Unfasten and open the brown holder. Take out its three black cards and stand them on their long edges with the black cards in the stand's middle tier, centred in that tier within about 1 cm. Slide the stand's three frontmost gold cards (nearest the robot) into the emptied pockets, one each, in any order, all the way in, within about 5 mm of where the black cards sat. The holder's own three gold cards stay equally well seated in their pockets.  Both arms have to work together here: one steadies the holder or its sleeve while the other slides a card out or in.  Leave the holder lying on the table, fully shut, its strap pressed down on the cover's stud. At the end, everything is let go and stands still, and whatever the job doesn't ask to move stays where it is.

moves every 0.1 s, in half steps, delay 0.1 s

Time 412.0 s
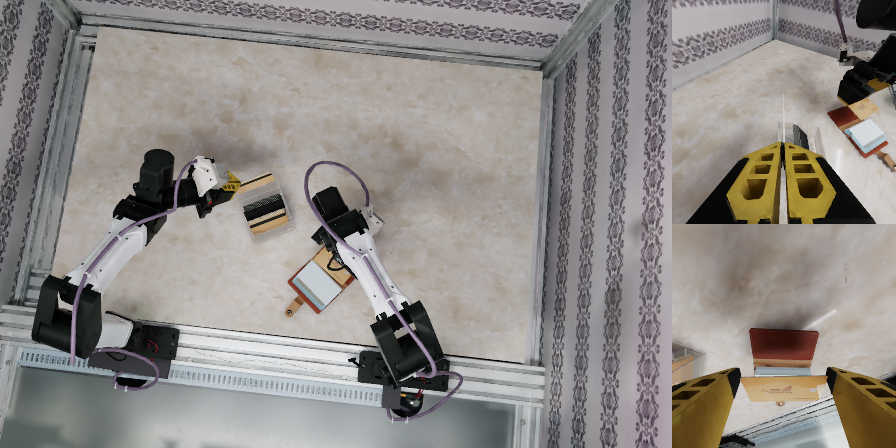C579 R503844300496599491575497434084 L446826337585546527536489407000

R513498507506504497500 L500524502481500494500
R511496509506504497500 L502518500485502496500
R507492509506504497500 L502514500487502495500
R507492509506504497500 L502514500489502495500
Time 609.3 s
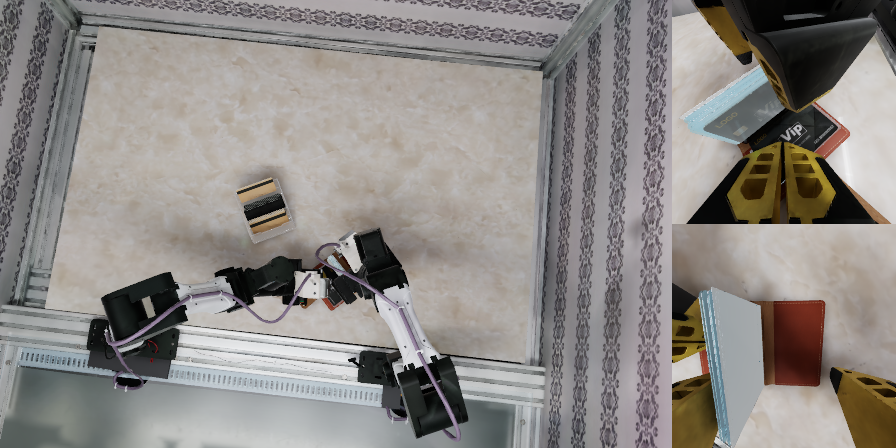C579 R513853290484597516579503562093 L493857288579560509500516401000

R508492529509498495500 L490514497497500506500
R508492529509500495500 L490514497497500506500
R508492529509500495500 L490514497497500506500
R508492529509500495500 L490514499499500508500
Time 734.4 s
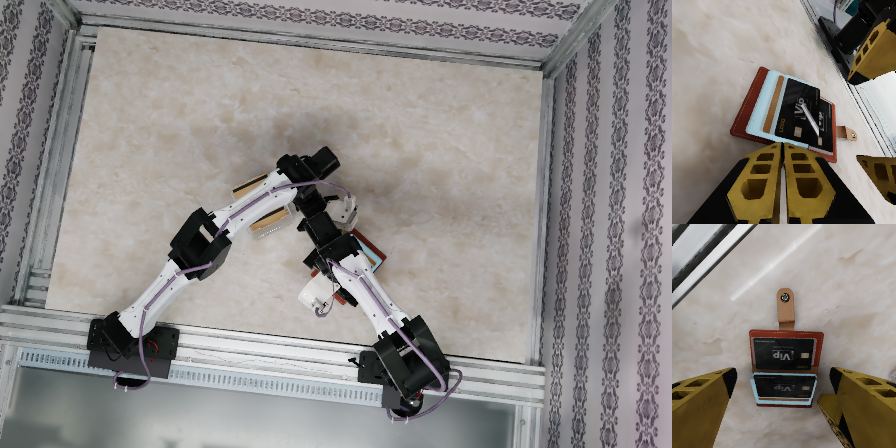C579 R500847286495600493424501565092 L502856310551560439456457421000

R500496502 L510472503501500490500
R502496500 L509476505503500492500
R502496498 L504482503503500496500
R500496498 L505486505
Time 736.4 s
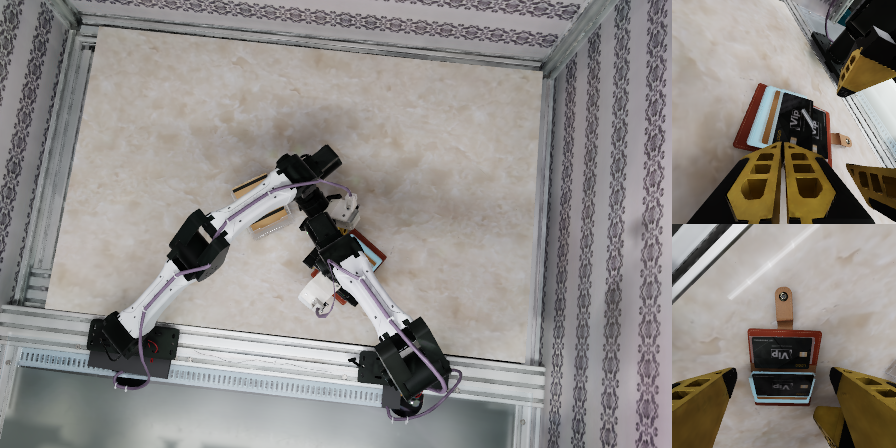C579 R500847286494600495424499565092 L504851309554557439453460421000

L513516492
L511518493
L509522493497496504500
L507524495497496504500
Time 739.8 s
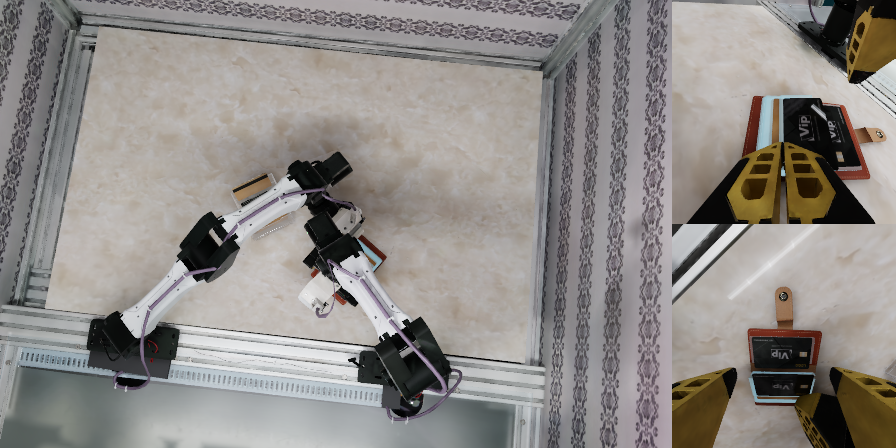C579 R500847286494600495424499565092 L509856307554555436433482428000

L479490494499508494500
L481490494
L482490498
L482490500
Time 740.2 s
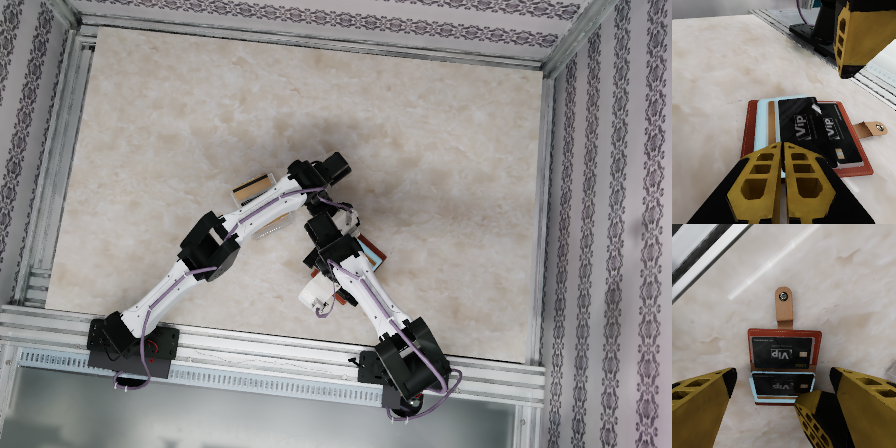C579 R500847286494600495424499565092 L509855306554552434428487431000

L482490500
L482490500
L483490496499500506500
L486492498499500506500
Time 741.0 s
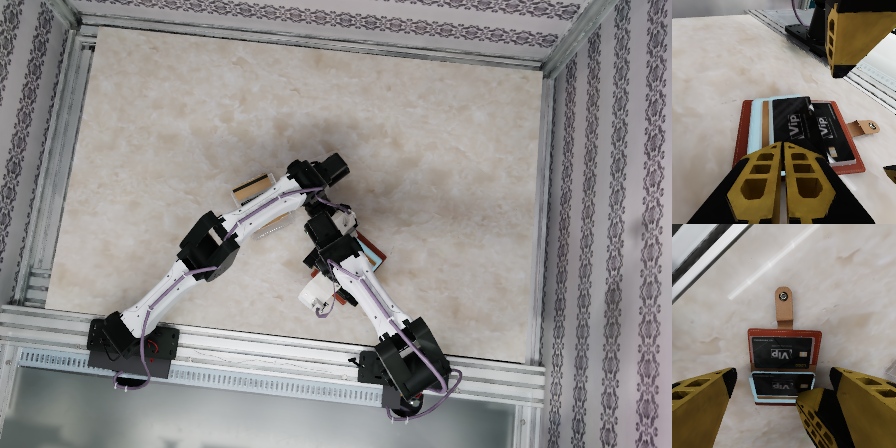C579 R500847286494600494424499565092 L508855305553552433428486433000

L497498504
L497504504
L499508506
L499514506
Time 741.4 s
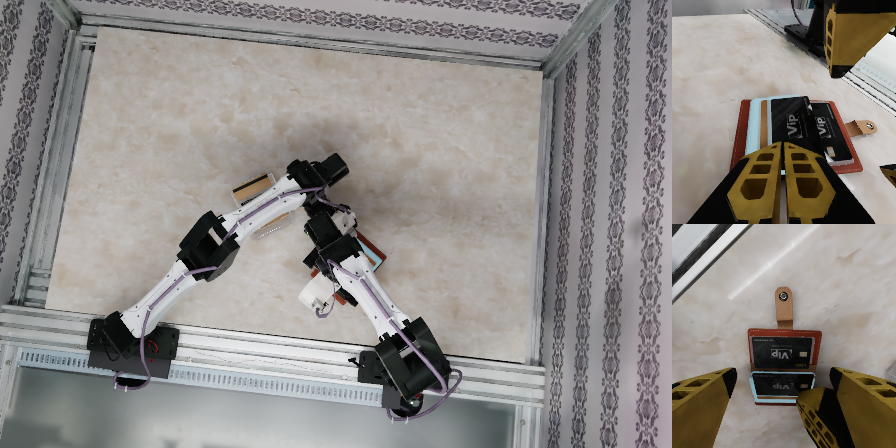C579 R500847286494600494424499565092 L507855305552552432428485433000

L499518506
L499524506
L501524506
L501524508
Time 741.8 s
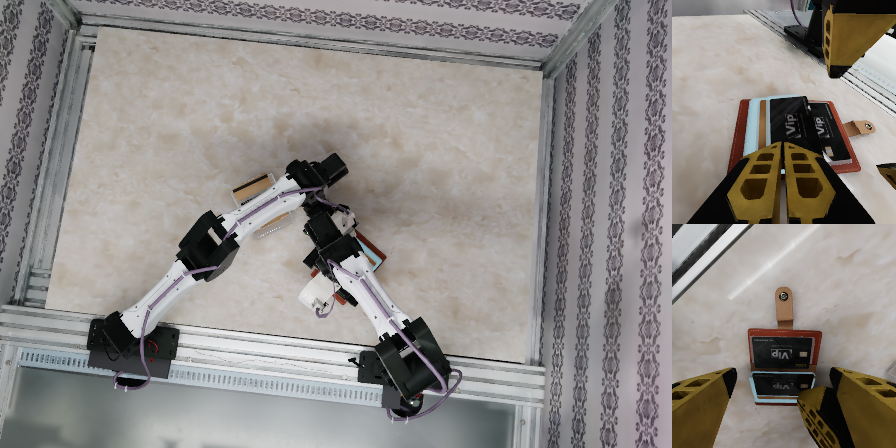C579 R500847286494600494424499565092 L507855305553551432428484433000

L503522508
L503522506
L500500500500500500500
hold
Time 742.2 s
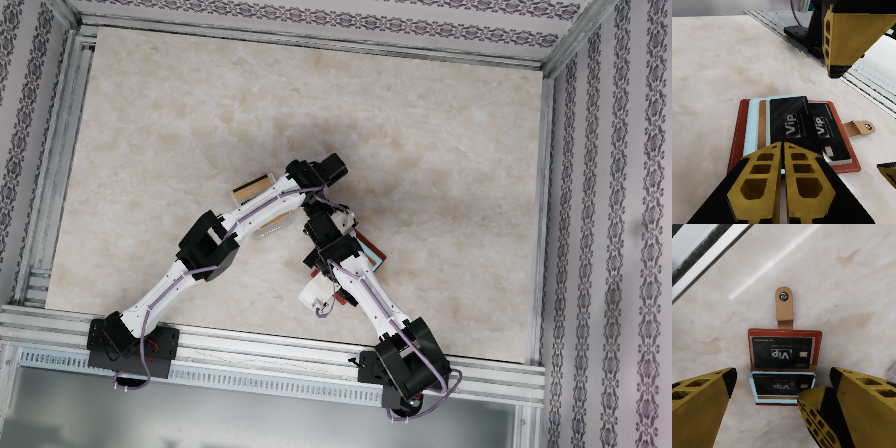C579 R500847286494600494424499565092 L507855305553551432428484432000

L500498500
hold
L500502502
L498508502502500500500
L496512502504500500500
L494516501506500501500
L496516502
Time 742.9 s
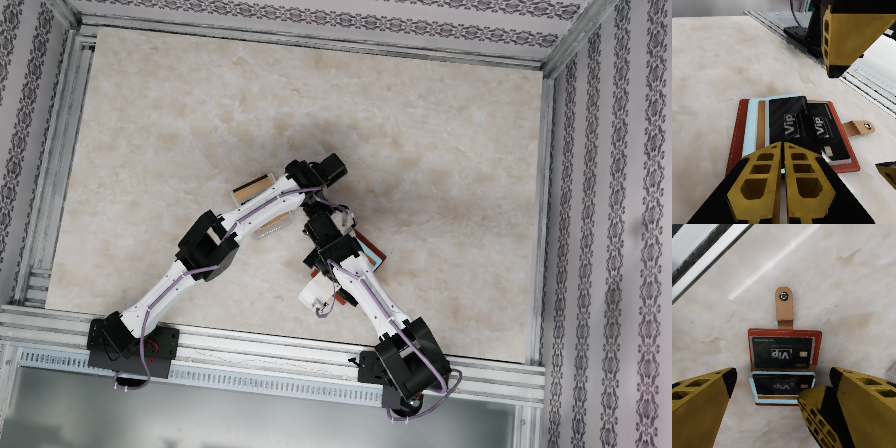C579 R500847286494600494424499565092 L506855305553550432428484432000

L498516504
L500516504
L500516504
L500516504
L500516504
L500516504
L500516504
R500508502498500504500 L500508504504498503500
R503518506497502508500 L503500506503496506500
R505524507497502508500 L503494506503496508500
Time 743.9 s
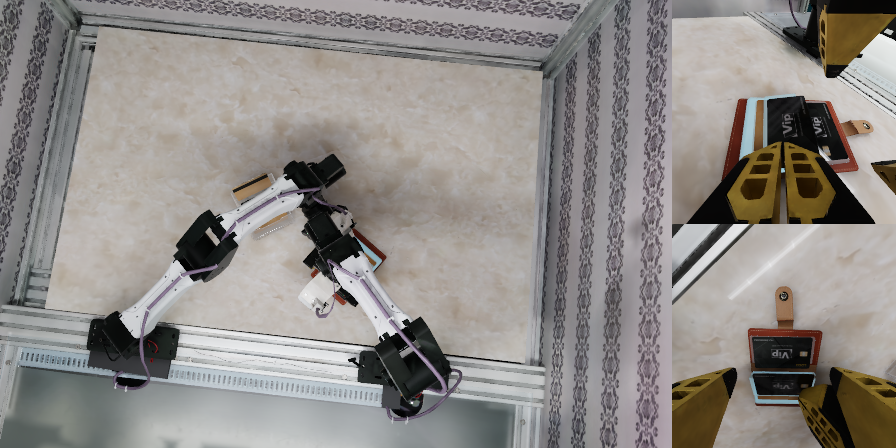C579 R501847286494600494424500565092 L506855304553550432428485432000

R501526512499500510500 L503488506501494510500
R492520517503498510500 L503488506503494510500
R488520520505498509500 L507488509503496508500
R490522521505498507500 L510490513505496507500
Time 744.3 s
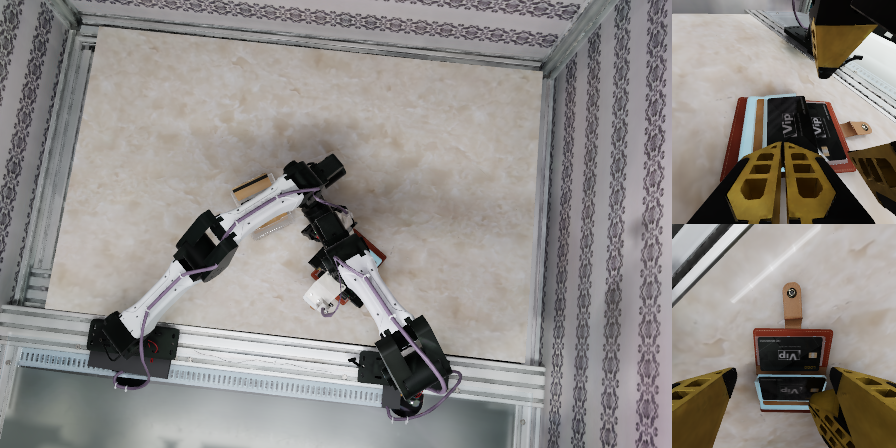C579 R503849285493599492425500566092 L506855304553551432429482431000

R490522519503498508500 L512490513504498503500
R492524519503498506500 L520492512
R492524519503498506500 L526494511497498494500
R494522517503498506500 L525496509495498493500
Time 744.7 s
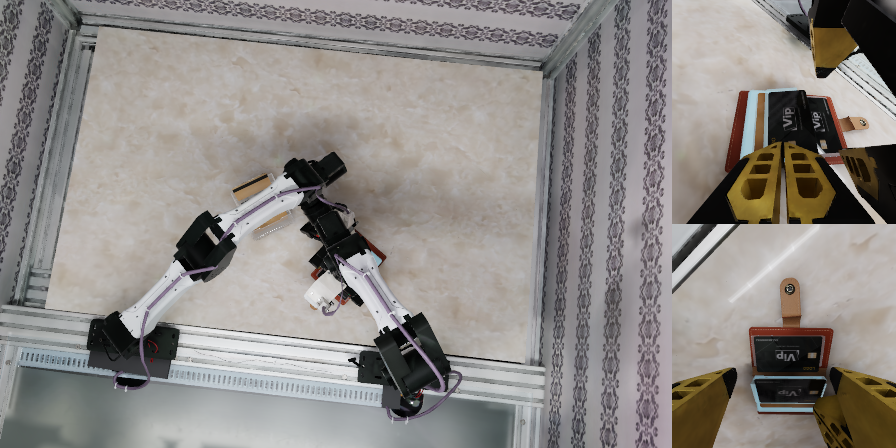C579 R503851286492599492425499566092 L505855306550557435431481431000

R492518517503500506500 L523496505495498493500
R492514515503500506500 L521492504495498493500
R490512515503498506500 L521490504495498491500
R490512513503498506500 L523490503495498491500
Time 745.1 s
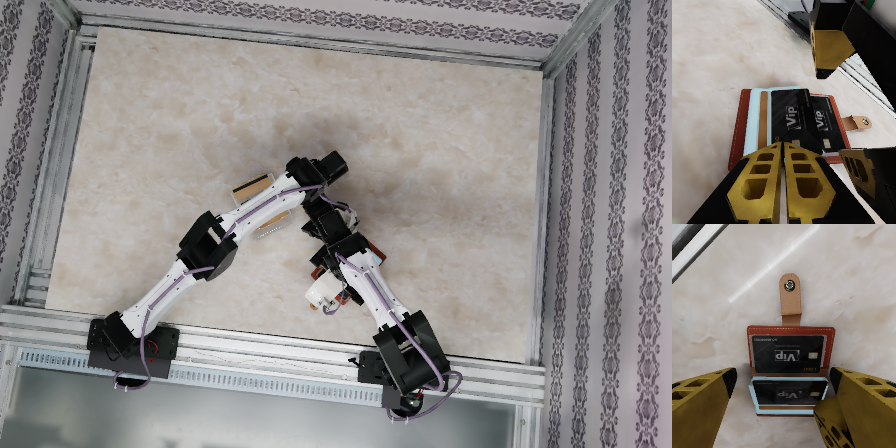C579 R503852287492599492425499566092 L505855307549558435431480431000

R492512513 L523492503495498491500
R491510511 L518492502495498491500
R495506507 L514490496495498493500
R497502504 L512490497495498493500
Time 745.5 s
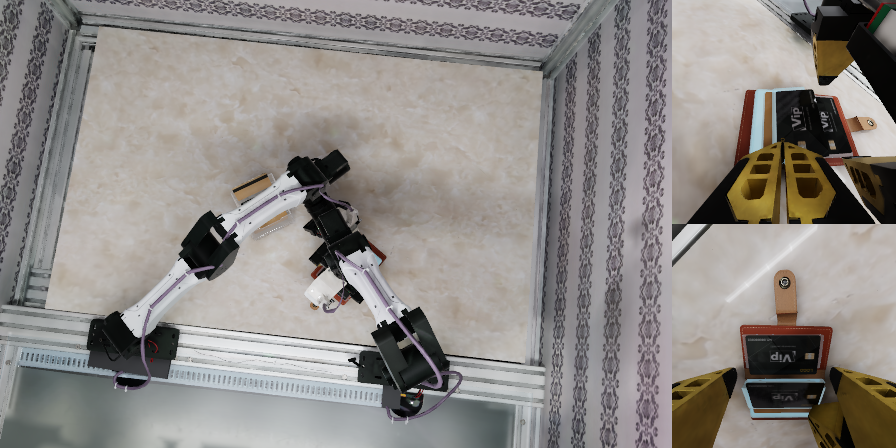C579 R503853288490599493424497565092 L507855307550557435431481430000

L510492499497498494500
L506496501
L504498502
hold
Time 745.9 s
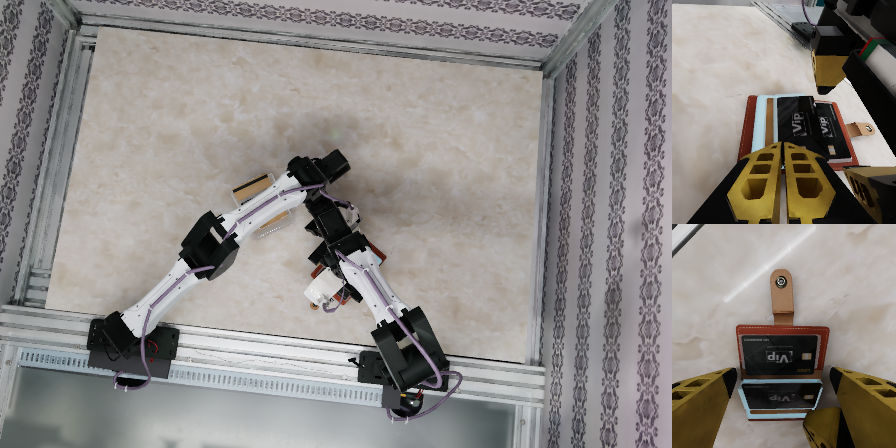C579 R502853288489599494424496565092 L508854307552554434431480430000

hold
hold
L500496500
L500494502
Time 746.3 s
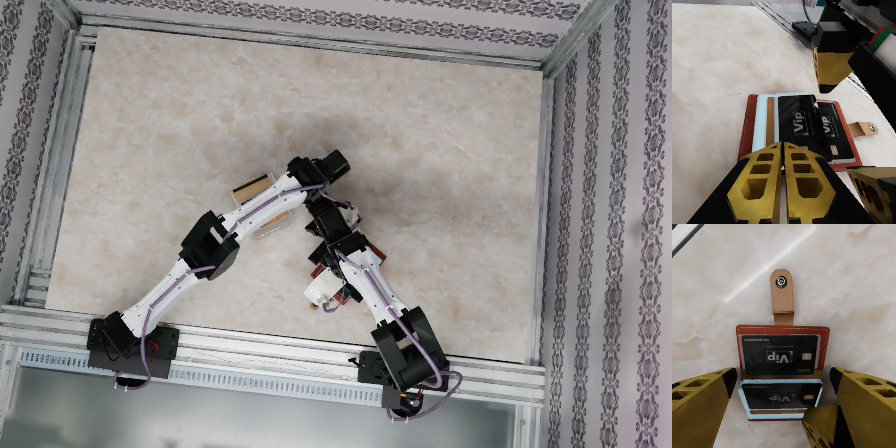C579 R502853288489599494424496565092 L508855307552554434431480430000

L500492502
L500492502
L500492502
L500494502
L500494500
L500494500
L500494502
L500494502
L500494502
L500498500
L500502500
L500506502
L500510502
L500512502
L500516500
L500520502
L500524502
L500524500
L500524500
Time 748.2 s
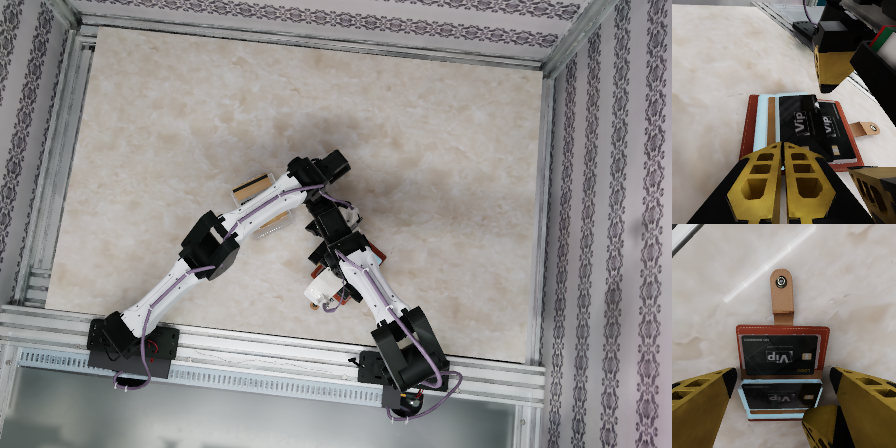C579 R502853288489599494424496565092 L508855307552554434431481430000

L498524498
L498522498
L498522498
L498522500
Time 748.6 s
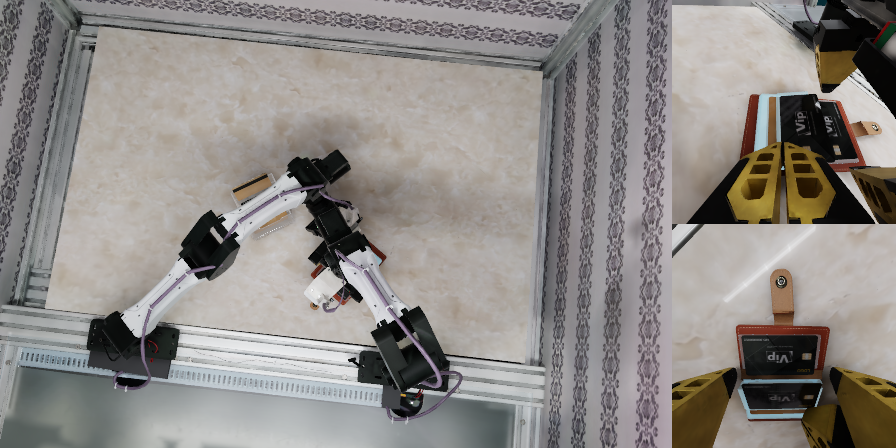C579 R502853288489599494424496565092 L508856307553554434431482430000

L498520500
L498518498
L498518498
L500500500500500500500
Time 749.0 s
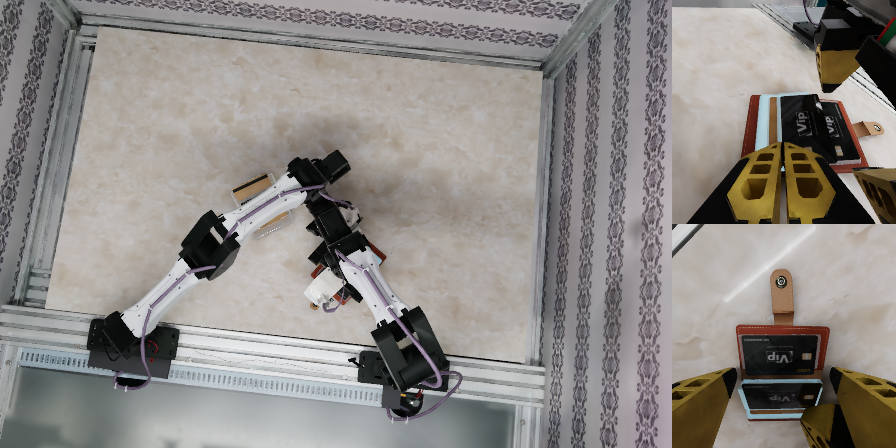C579 R502853288489599494424496565092 L509856307553553434431482430000

L500500500
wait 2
L500504502
L500508502
L500512502
L500514504500500504500
L500518504
L500522504
L498522504
L498520504
L500520502
L500520502
L500520502
L500520502
L496520500499502506500
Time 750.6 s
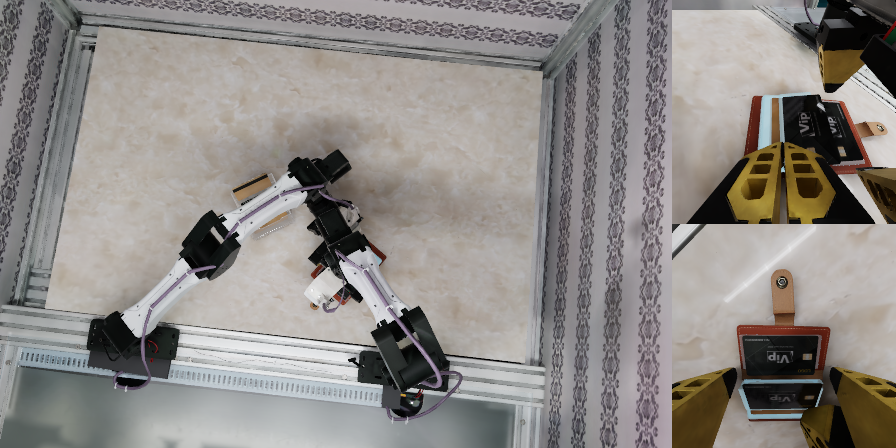C579 R502853288490599493424496565092 L509856308554553435431483430000

L494518499499502506500
L492518497499502506500
L489518495501502506500
L491516495501502506500
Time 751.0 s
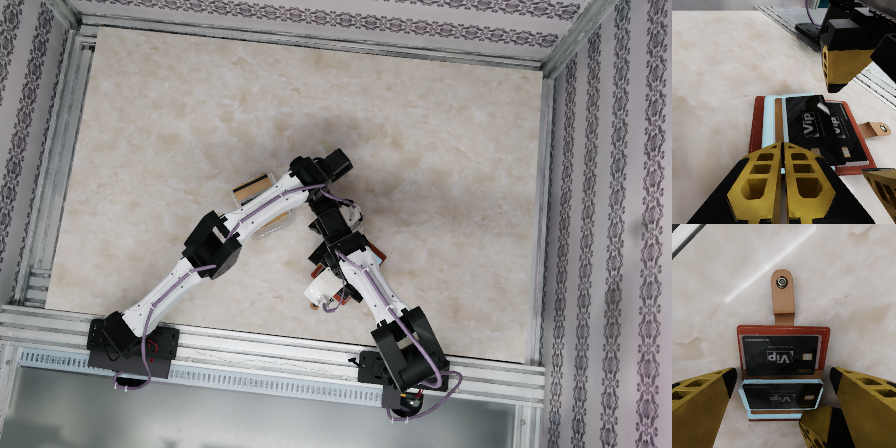C579 R502853288490599493424496565092 L510856308554553434431483430000

L492510497498500504500
L492502499496500502500
L492496501494500499500
L494490501492500497500
L492486499490498497500
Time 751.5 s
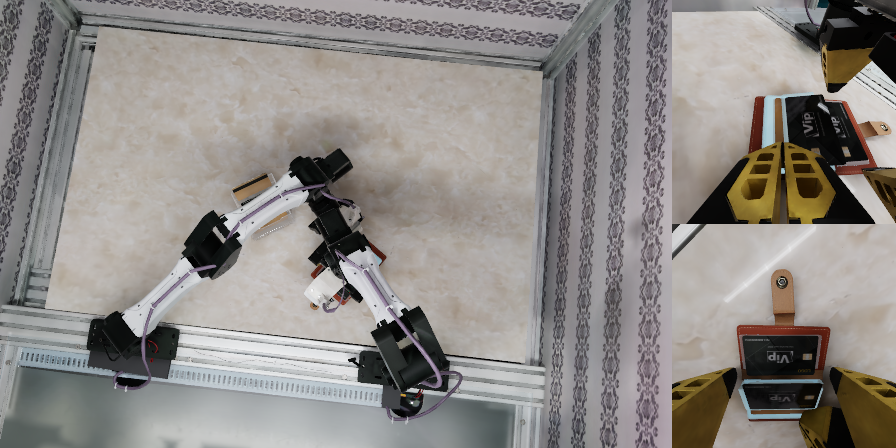C579 R502853288490599493424496565092 L510856308554552434430484430000

L492482499490498497500
L487482495492498497500
L483482492492498497500
L481482490
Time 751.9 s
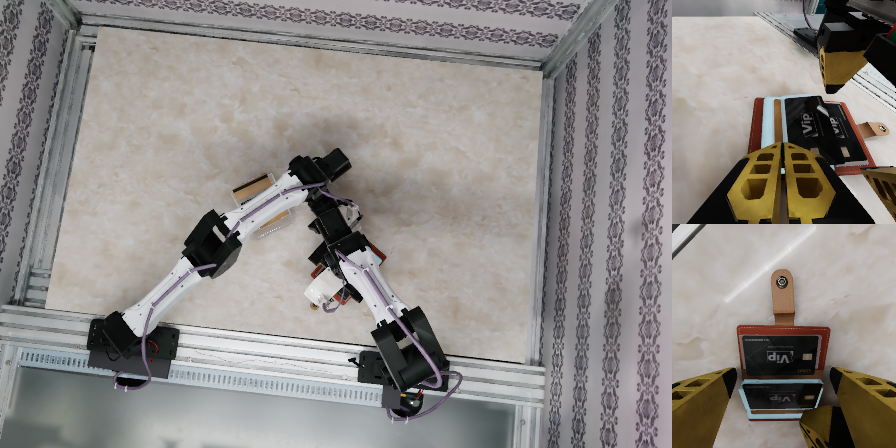C579 R502853288490599493424496565092 L510856308556548432430483430000

L480480488
L485482494
L489482495506500503500
L492484499506500503500
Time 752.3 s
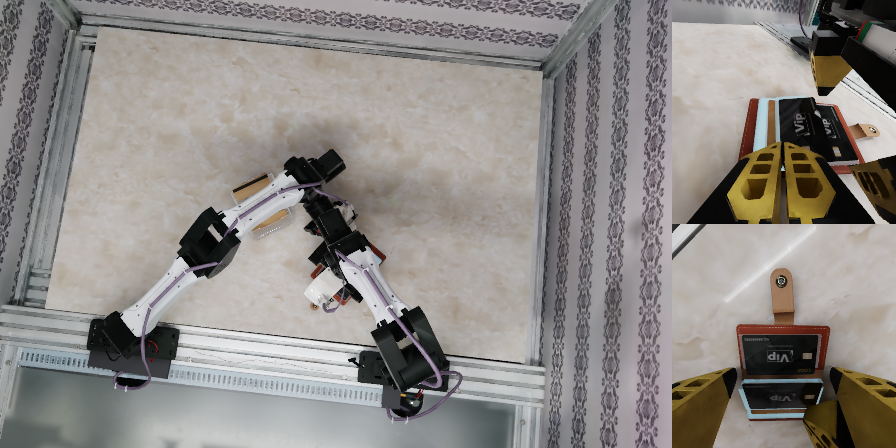C579 R502853288490599493424496565092 L508856307557545431431481430000

L492484499506500503500
L492484501507500505500
L492484499507500505500
L492484501507500505500
L492482501507500505500
L490488501507500505500
L490492501507500505500
L490494501507500505500
L490498501507500505500
L490502499507500505500
L490506499507500505500
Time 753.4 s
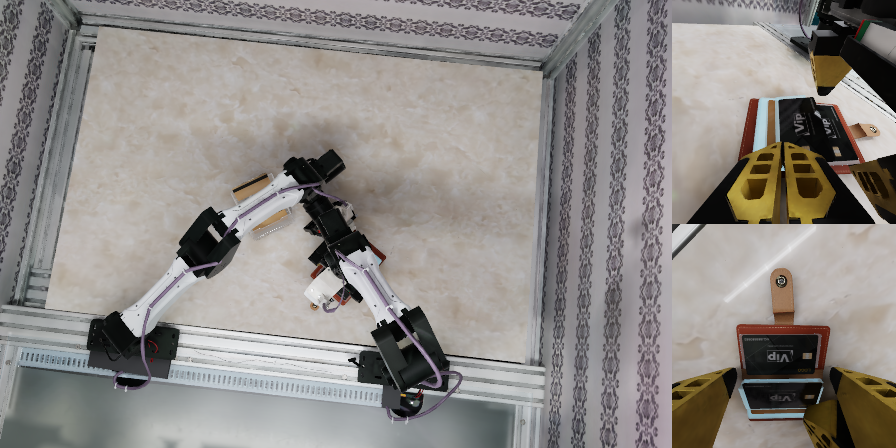C579 R502853288490599493424496565092 L508856307557544431431481430000

L490510501507500505500
L490514501507500505500
L490514501507500507500
L490514501507500507500
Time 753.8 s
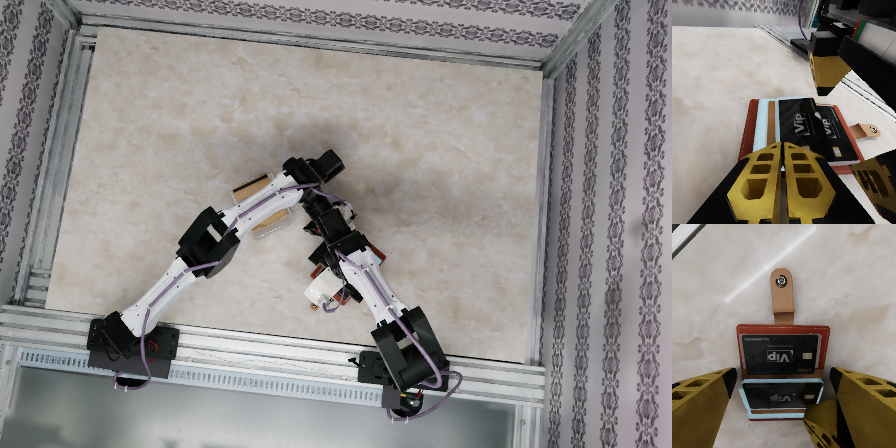C579 R502853288490599493424496565092 L508856307558543431431482430000

L490514501509502509500
L490514501509502509500
L490514501509502509500
L490514501509502509500
L490514501509500509500
L490514501509500509500
L490518499509500509500
L490522497509500509500
L490522497509500509500
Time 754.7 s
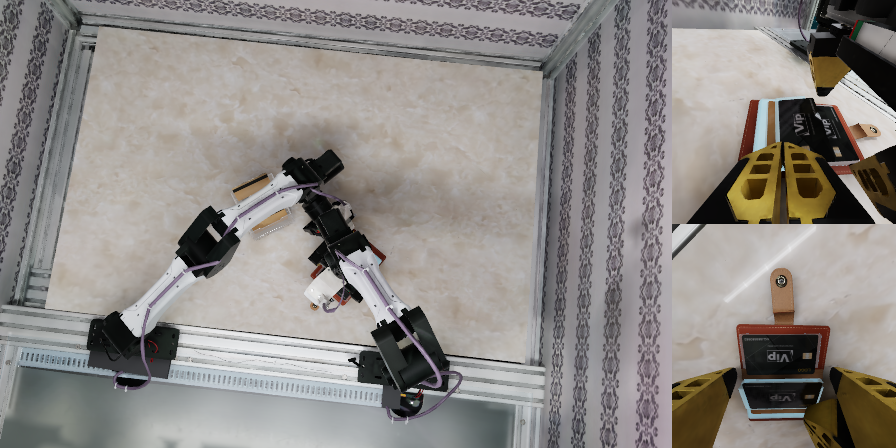C579 R502853288490599493424497565092 L508856307559542431430483430000

L490522497509502511500
L490522497510502513500
L490522497510502513500
L490522497510502513500
L490522497510502513500
L490522497510502513500
L490522497510502513500
R500502500511500491500 L490522497510502513500
R500502498524500479500 L490522497510502513500
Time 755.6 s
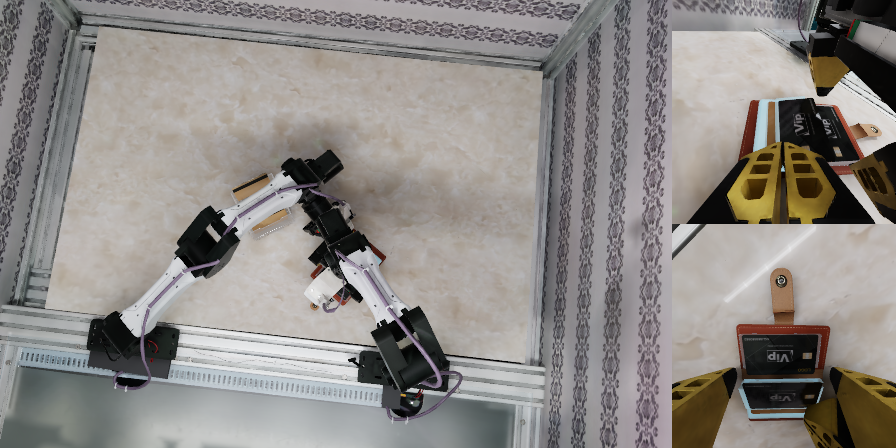C579 R502853288490599493424497565092 L508856307559542431430483430000

R504504502524502479500 L490522497510502513500
R505502505522502485500 L490522497510502513500
R510500517519504494500 L490522497510502513500
R511500521516504498500 L492522497510502513500
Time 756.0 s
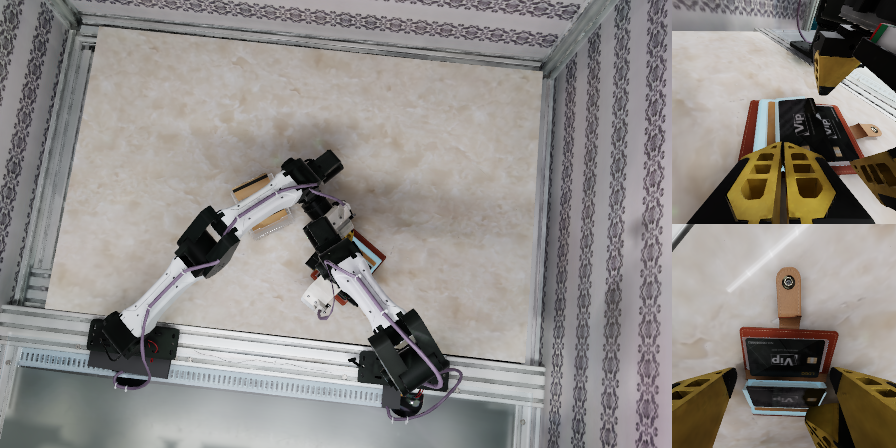C579 R502854287499600498423500564092 L507856307559542431430483430000

R506500517514504500500 L490522497510502513500
R504500514512502501500 L490522497510502513500
R501500510512502501500 L490522497510502513500
R501500510510502503500 L492522497510502513500
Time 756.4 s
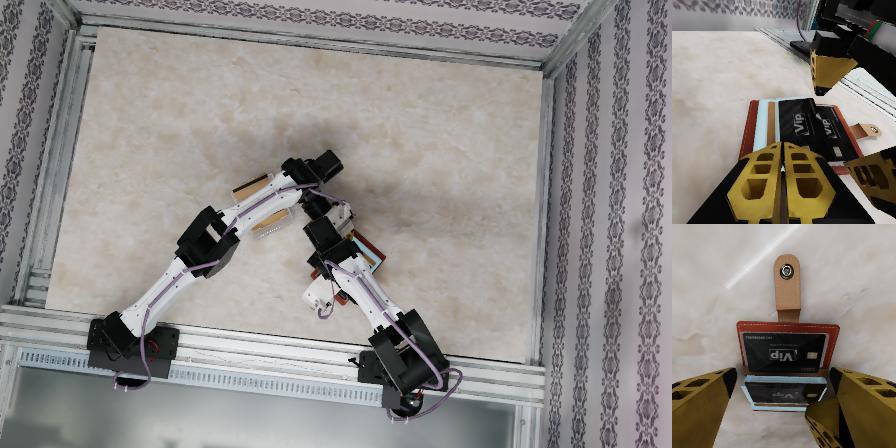C579 R503854288500600500423500564092 L507856307559542431430483430000

R501500508510502503500 L490522497510502513500
R501500508510502503500 L492522497510502513500
R501498508508502501500 L490522497510502513500
R499496508506502501500 L492522497510502513500
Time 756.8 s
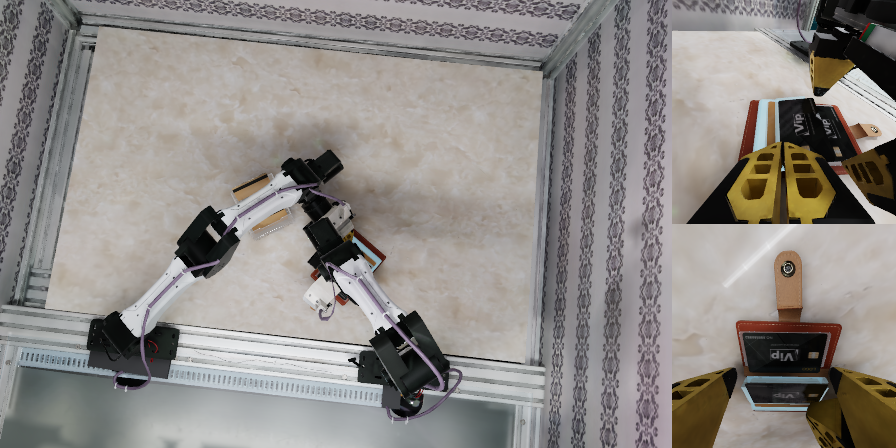C579 R503854288500600502423498564092 L507856307559542431430483430000

R499498506 L492522497510502513500
L492522497510502513500
L492522497510502513500
L492522497510502513500
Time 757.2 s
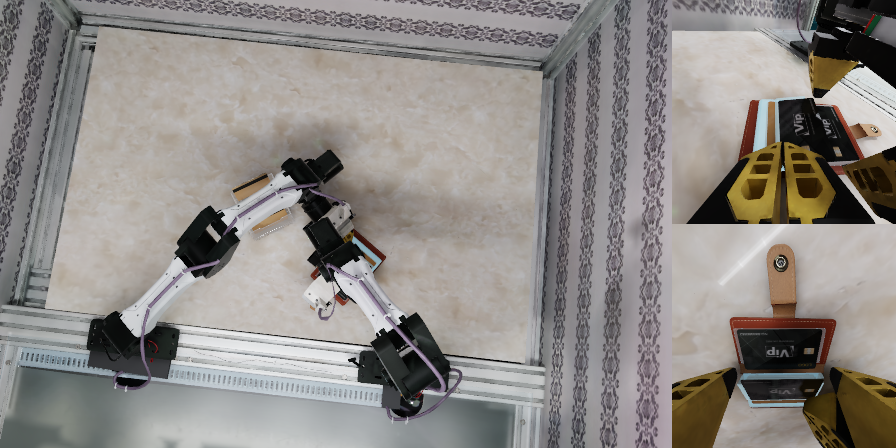C579 R503854289499600505424496565092 L507856307559542431430483430000

L492522497510502513500
R502500500 L492522497510502513500
R504500502 L492522497510502513500
R504502503 L492522497510502513500
R506502503 L492522497510502513500
R504502503 L492522497510502513500
R504502503 L492522497510502513500
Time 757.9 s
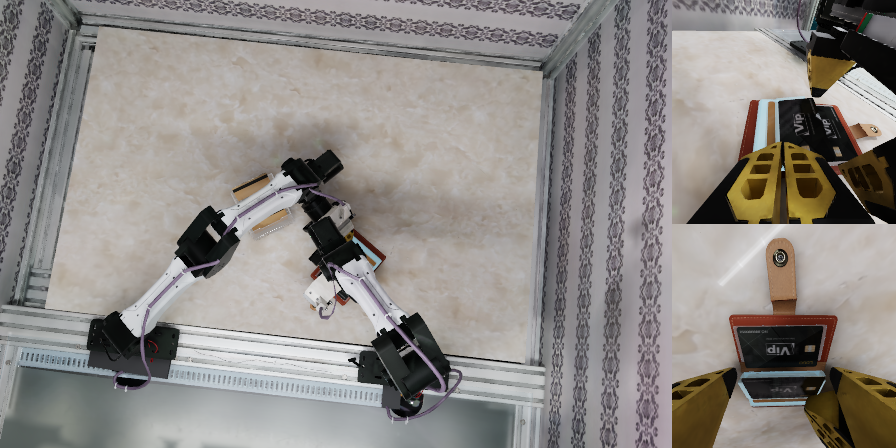C579 R504854290500600505425496566092 L507856307559542431430483430000

R502502502 L492522497510502513500
L492522497510502513500
L492522497510502513500
L492522497510502513500
L492522497510502513500
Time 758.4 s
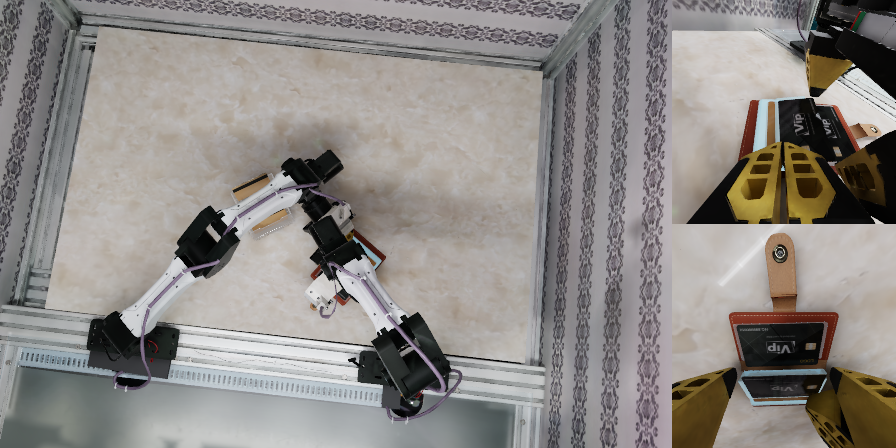C579 R504854290500600505425496566092 L507856307559542431430483430000

L492522497510502513500
L492522497510502513500
L492522497510502513500
R500502500500500500495 L492522497510502513500
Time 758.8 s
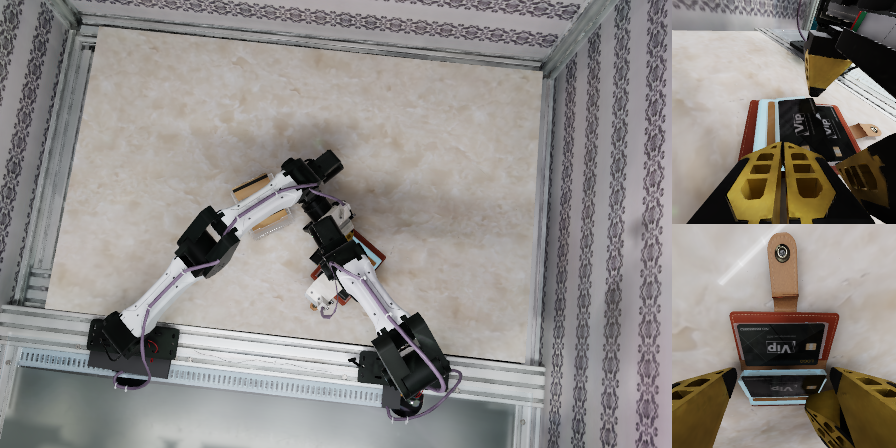C579 R504854290500600505424496565092 L507856307559542431430483430000

R500502500500500500495 L492522497510502513500
R500502500500500500492 L492522497510502513500
R500502500500500500492 L492522497510502513500
R500502500500500500492 L492522497510502513500
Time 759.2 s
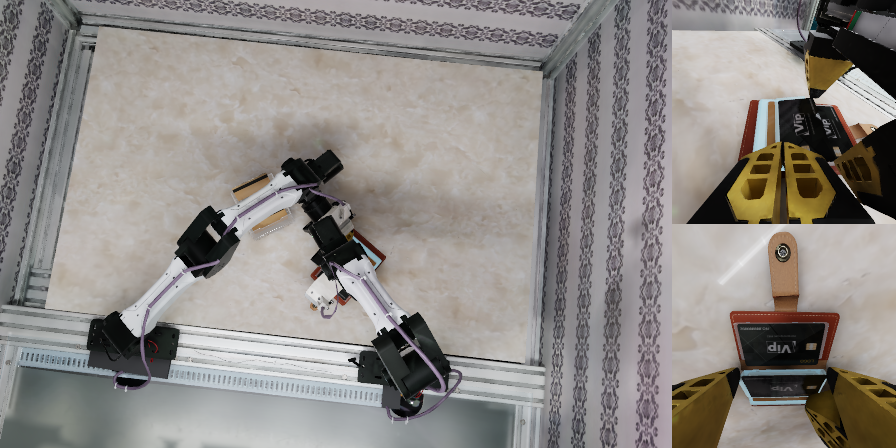C579 R504854290500600505424496565085 L507856307559542431430483430000

R498502500500500500492 L492522497510502513500
R498502500500500500495 L492522497509502511500
R500500500500500500495 L492522497509502511500
R500502500500500500506 L492522497510502513500
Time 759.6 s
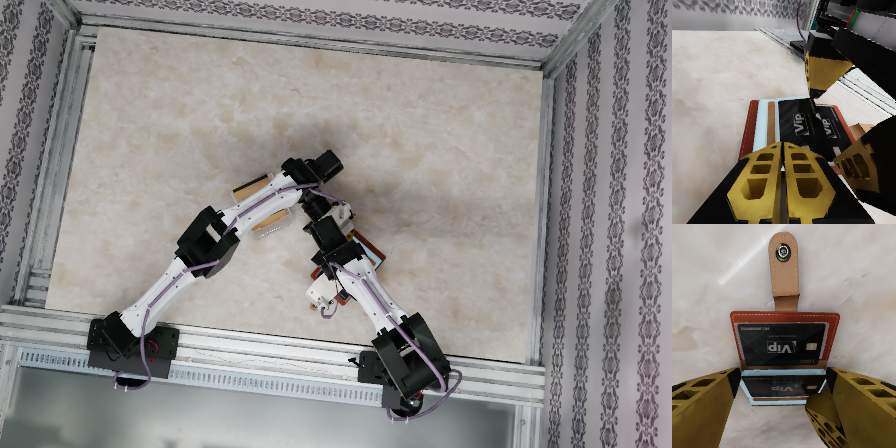C579 R504854290500600505424497565084 L507856307559542431430483430000

L492522497510502513500
L492522497509502511500
L492522497509502511500
L492522497510502513500
L492522497510502513500
L492522497509502511500
L492522497509502511500
R496500497 L492522497509502511500
R493498495 L492522497509502511500
R491496491 L492522497510502513500
R491494489 L492522497510502513500
R486494484 L492522497509502511500
R483492480 L492522497509502511500
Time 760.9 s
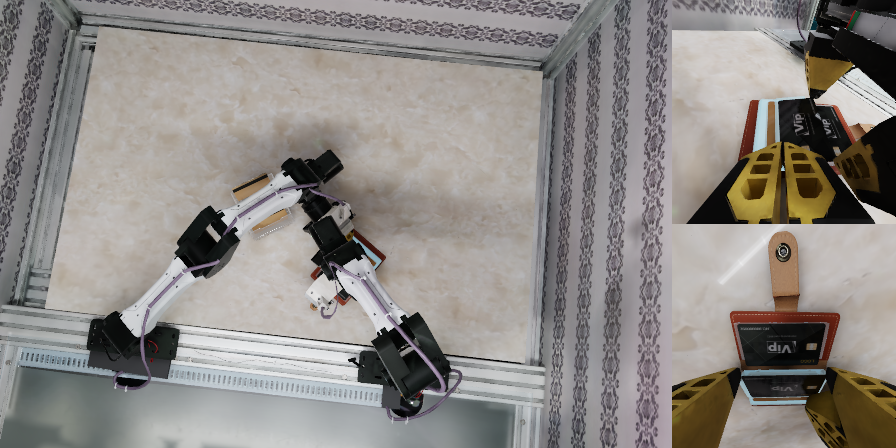C579 R504854290500600505424497565084 L507856307559542431430483430000

R483492480 L492522497509502511500
R481490476 L492522499510502513500
R477488473 L492522499510502513500
R479488472497498504500 L492522499509502511500
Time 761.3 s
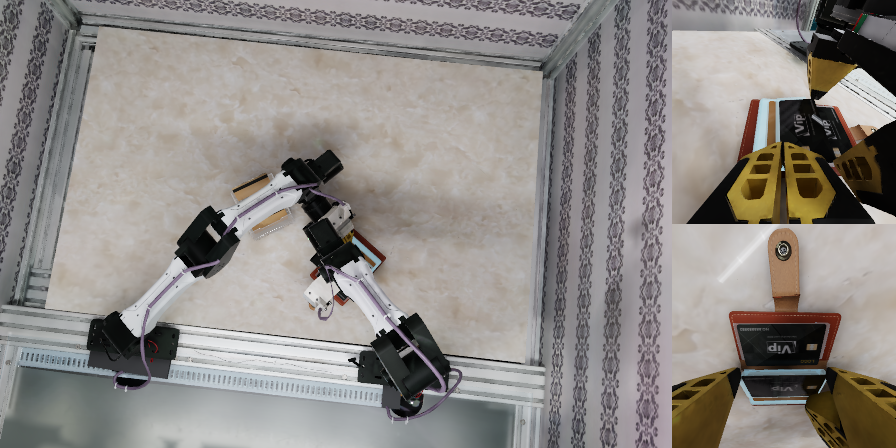C579 R504854290502600507425497566084 L507856307559542431430483430000

R479488472495496507500 L492524499509502511500
R481488474493496507500 L492524499509502511500
R481488474493494507500 L492524501511500511500
R481488474493494507500 L492524501511500511500
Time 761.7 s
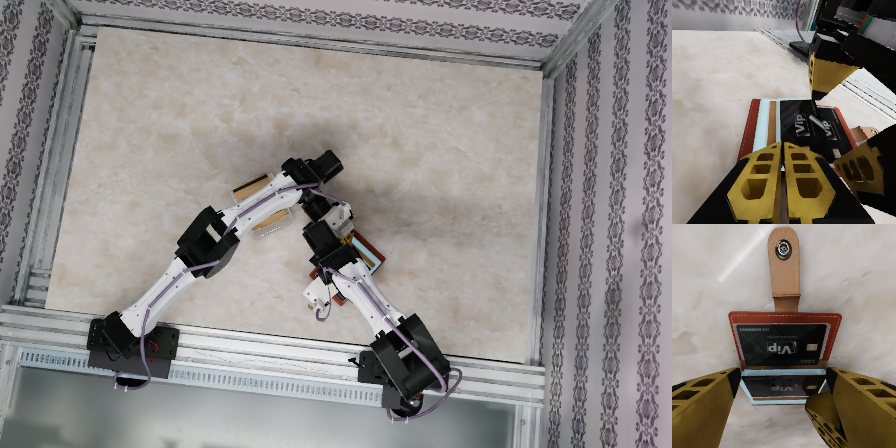C579 R504854290503600508426497567084 L507856307559542431430482430000

R481488474493494507500 L492524499509502511500
R483488476493494507500 L492524501511502511500
R483488476493492507500 L492524501511502511500
R483488476493492507500 L492524501511500511500
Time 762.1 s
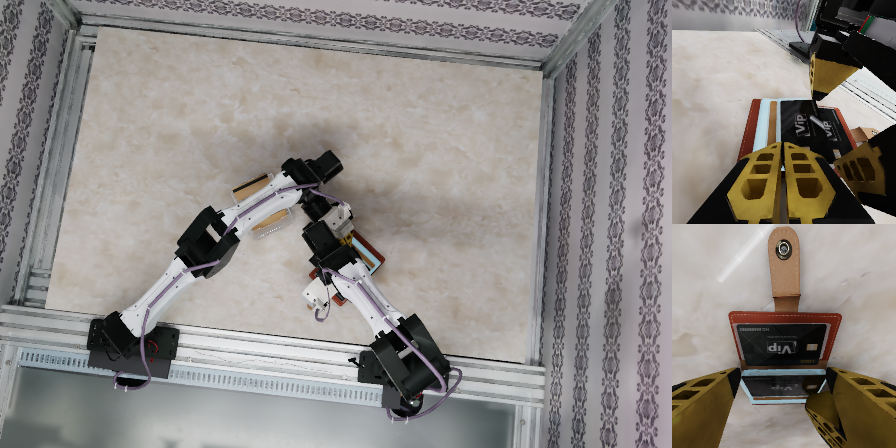C579 R503854289504600508427497568084 L507856307559541430430482431000

R483488476493492507500 L492530501511500511500
R485490478493494507500 L490534501511502511500
R490492485495496507500 L490538501513502510500
R493494491495498507500 L490544501513502510500
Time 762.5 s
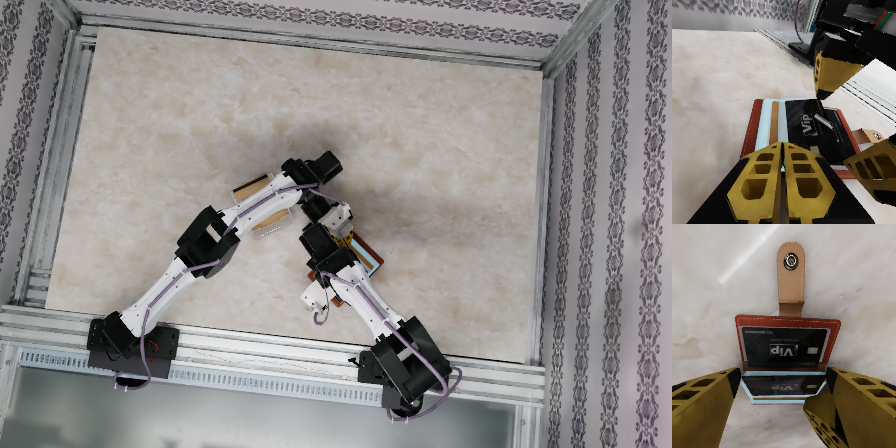C579 R502853287502600507425497566084 L507856306559541430430481431000

R497496494 L490542501513502510500
L490542501513502510500
L490542501514502512500
L490542501516502512500
